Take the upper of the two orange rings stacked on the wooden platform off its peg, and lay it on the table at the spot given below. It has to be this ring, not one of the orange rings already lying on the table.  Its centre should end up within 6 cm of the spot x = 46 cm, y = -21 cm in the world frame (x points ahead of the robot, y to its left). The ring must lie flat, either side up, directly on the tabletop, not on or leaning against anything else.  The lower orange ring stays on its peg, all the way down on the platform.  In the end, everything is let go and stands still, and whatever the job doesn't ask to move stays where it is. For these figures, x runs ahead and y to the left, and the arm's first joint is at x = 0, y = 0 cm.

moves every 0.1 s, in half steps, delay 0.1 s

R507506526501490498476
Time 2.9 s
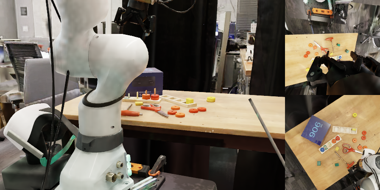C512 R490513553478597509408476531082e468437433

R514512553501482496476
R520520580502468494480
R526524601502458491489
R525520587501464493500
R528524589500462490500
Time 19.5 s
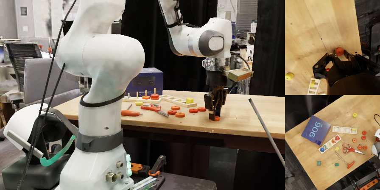C512 R567581537500600500438500421035e496442478

R497500500499500502521
R499500502500500500515
R502498501500500500506
hold
hold
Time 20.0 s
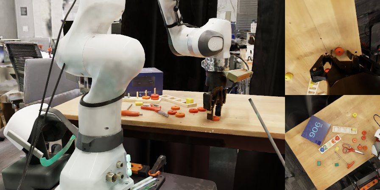C512 R566581537500600500439500421056e496442478

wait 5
R502480501500500500505
R502462501500500500505
R500422500500500500524
R498388496499500502520
R493366492497500503517
R492356488496502502508
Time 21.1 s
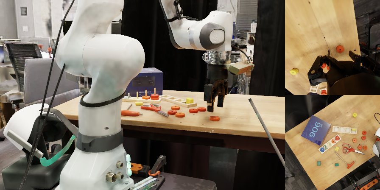C512 R568572539500600501439501421077e494440475

R490396487
R490438484
R490476484494502501500
R493496484492502501500
R493502484492502501500
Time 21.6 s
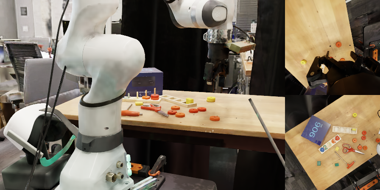C512 R567557539500600503439502421081e488437466

R493502484492502501500
R494500488
R497498495
R497498497
hold
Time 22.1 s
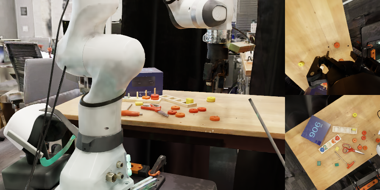C512 R566557537500600499438499421081e488437466

hold
hold
hold
hold
hold
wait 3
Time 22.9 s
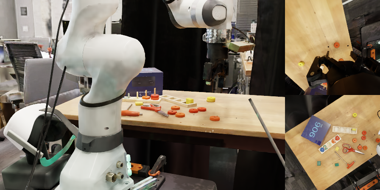C512 R566557537500600499438499421081e488437466

hold
hold
hold
hold
hold
